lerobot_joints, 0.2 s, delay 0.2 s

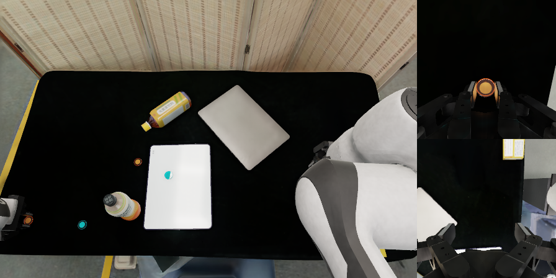R joints 0 -41 0 -155 1 113 45, 325 -247 297, -1 1 -100, -100 1 1, 85. L joints 22 17 26 -149 -24 163 112, 258 597 20, 0 0 -100, -100 -6 0, 26. Camera 183 -19 852, 41 3 -91, 3 -100 -2
{"right_j1.pos": -0.3, "right_j2.pos": -41.4, "right_j3.pos": 0.2, "right_j4.pos": -154.6, "right_j5.pos": 1.1, "right_j6.pos": 112.7, "right_j7.pos": 45.0, "right_grip.pos": 100, "left_j1.pos": 22.4, "left_j2.pos": 16.7, "left_j3.pos": 25.9, "left_j4.pos": -148.7, "left_j5.pos": -24.1, "left_j6.pos": 162.6, "left_j7.pos": 112.3, "left_grip.pos": 31}

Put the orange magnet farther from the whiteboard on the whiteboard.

{"right_j1.pos": -0.3, "right_j2.pos": -41.4, "right_j3.pos": 0.2, "right_j4.pos": -154.6, "right_j5.pos": 1.1, "right_j6.pos": 112.7, "right_j7.pos": 45.0, "right_grip.pos": 100, "left_j1.pos": 22.1, "left_j2.pos": 16.1, "left_j3.pos": 26.3, "left_j4.pos": -148.8, "left_j5.pos": -23.6, "left_j6.pos": 161.8, "left_j7.pos": 112.0, "left_grip.pos": 0}
